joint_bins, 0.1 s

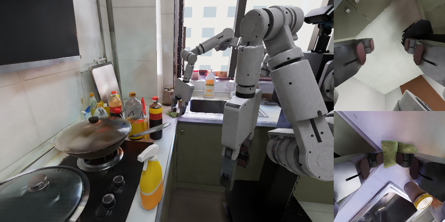R joints 15 81 124 51 -55 56 -13, 665 -333 235, 23 -15 -96, 61 -75 26, 38. L joints -150 -73 112 -105 -71 147 -23, 443 426 357, -8 -6 -100, -65 -75 10, 102. Camera 636 881 767, 8 -92 -38, -100 -9 0

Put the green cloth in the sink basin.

128 127 128 129 128 128 127 95 128 128 128 128 128 128 128 255
